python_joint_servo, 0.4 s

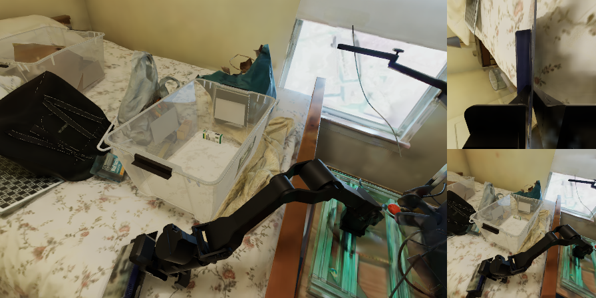R joints 44 144 95 11 17 102, 484 394 68, 74 31 -59, -54 -24 -80, 1. Camera 228 558 703, 29 -71 -64, -90 -44 8
arm.servo_j([0.763, 2.507, 1.657, 0.184, 0.297, 1.785])
arm.gripper.move(0.001)

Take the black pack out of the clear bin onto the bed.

arm.servo_j([0.764, 2.509, 1.656, 0.186, 0.301, 1.788])
arm.gripper.move(0.021)
